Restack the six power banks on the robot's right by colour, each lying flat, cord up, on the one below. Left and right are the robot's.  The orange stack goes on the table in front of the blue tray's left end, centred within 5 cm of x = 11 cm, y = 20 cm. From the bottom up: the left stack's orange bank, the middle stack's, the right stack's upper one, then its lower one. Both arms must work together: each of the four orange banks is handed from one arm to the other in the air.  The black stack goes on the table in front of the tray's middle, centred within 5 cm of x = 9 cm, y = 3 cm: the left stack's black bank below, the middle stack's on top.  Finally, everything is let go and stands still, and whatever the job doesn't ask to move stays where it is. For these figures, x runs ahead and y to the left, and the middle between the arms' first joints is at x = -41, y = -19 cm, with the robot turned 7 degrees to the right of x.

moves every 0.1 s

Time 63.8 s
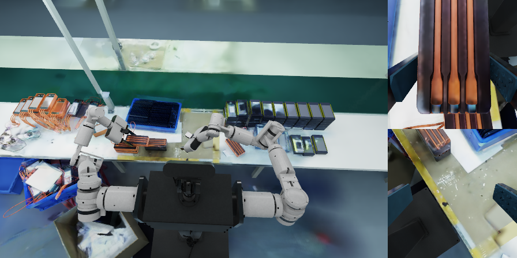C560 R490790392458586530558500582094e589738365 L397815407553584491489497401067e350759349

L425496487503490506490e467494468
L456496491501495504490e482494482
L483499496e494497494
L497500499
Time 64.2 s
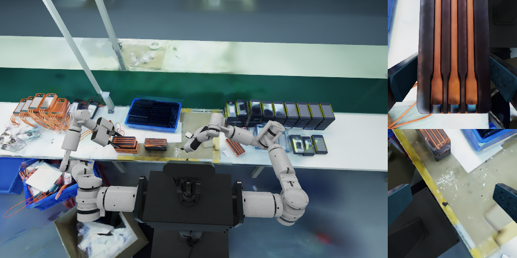C560 R490790392458586530558500582094e590739365 L381814405550587496495498400067e341758342

hold
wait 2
R504503504e505503500
R516510513500503501500e518508499
R534519523499507502500e535514497
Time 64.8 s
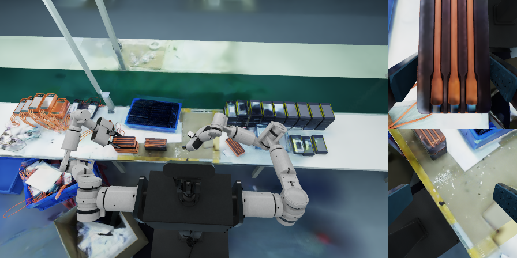C560 R495793395458586530560501580094e595741364 L381814405550587496495499400067e341758342

R552527531498510503500e551518494
R567534534498513502500e562520488
R580539531499514501500e567520480
R589541525500514500500e571518473
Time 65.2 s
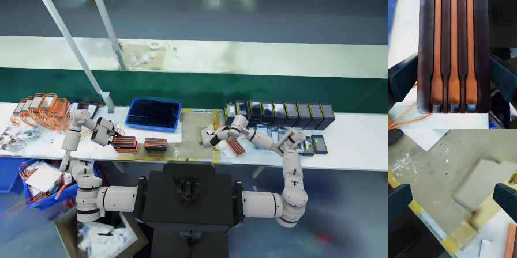C560 R525807407462585536573504568094e620748357 L381814405550587496495499400067e341758342

R594541517500513499500e570513467
R593537509500512498500e565507463
R586532503500511497500e556501463
R574525498500509497500e545498466
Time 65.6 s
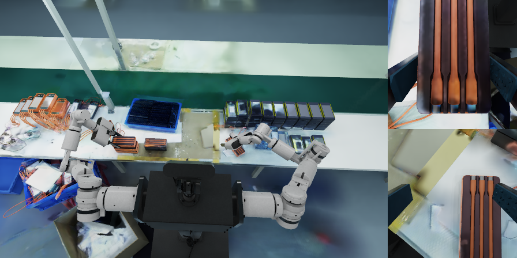C560 R561822409470586542584502554094e644751343 L381814405550587496495499400067e341758342

R556517495500506497500e533497473
R533510495500504498500e519497483
R513504498e507498494
R503501500
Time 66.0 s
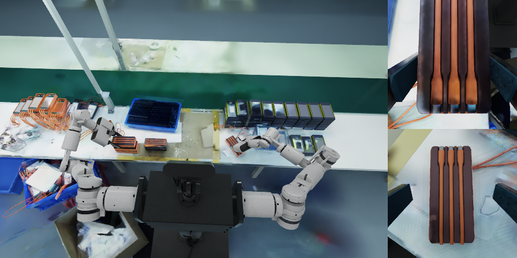C560 R574825407475586544586500550094e652751335 L381814405550587496495499400067e341758342

hold
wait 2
R500505498 L500504500
R500511496 L500509500
R500510496 L500508500
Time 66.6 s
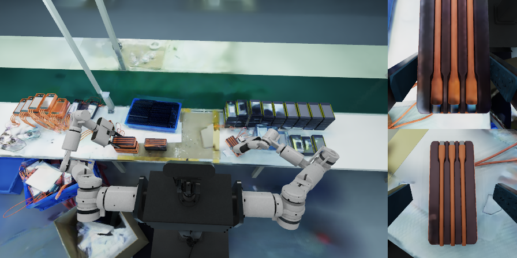C560 R574827406475586544586500550094e652751335 L381815405550587497495499400067e342758342

R500510499 L500506500
R501512500 L500505500
R501513500 L500505500
R500513500 L500505500
